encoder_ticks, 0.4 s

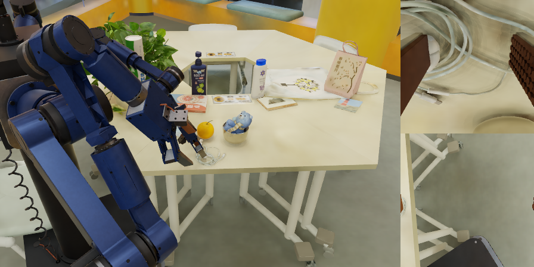R joints 98 -49 -153 -59 -145 -86, 238 -506 383, 56 -1 -83, -52 -78 -35, 75. L joints -1 120 -20 105 -61 -62, 478 -118 21, 44 -7 -90, 18 98 1, 50. Camera -9 -998 802, 40 72 -57, 87 -49 0
3163,1491,312,1375,394,1068,75,2033,3418,1825,3245,1350,1340,50

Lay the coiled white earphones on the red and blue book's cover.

3163,1491,312,1375,394,1068,75,2019,3389,1777,3245,1356,1356,51
